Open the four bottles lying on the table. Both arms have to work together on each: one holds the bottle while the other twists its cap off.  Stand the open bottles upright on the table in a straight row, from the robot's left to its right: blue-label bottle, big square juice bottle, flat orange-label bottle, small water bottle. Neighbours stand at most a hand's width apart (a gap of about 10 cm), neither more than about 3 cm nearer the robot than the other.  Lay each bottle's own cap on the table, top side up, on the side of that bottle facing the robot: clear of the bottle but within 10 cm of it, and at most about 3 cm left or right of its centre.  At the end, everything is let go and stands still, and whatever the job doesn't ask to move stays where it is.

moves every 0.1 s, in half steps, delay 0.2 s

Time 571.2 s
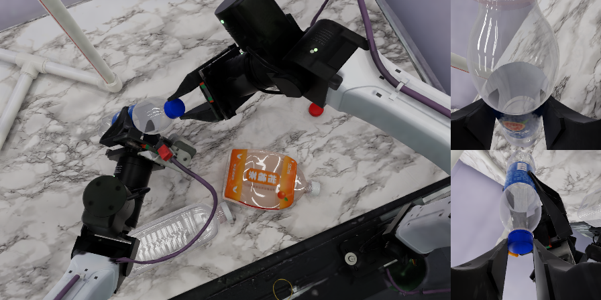C576 R483641302432573504548549427029 L464657304517511598571567480050

R497490503595400498490
R498490499613380497490
R497490497623370497490
R499490493628364497490
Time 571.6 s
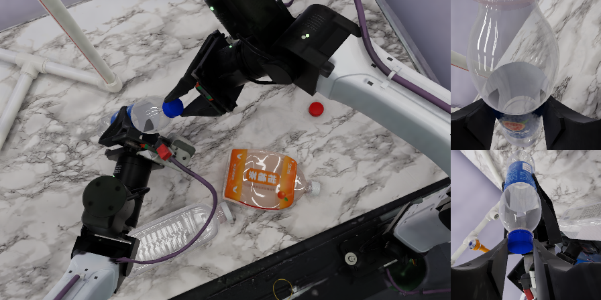C576 R482640303432574503569565469029 L464657304515510598572567482050

R500492491631362496490
R502492490631360496490
R503494488631358496490
R503496488631358494490
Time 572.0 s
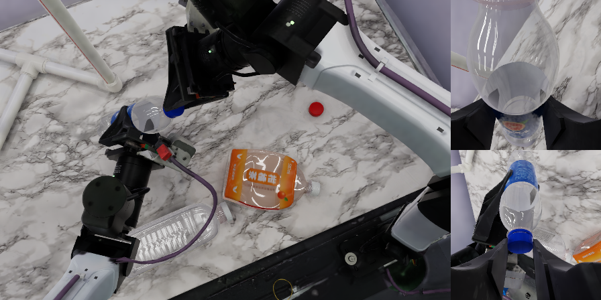C576 R481638303432574503565557551029 L464657304516510598572567481050

R505498489630358493490
R509496489627364494490
R511488490626366496490 L500490500
R519482491610384498490 L500488500
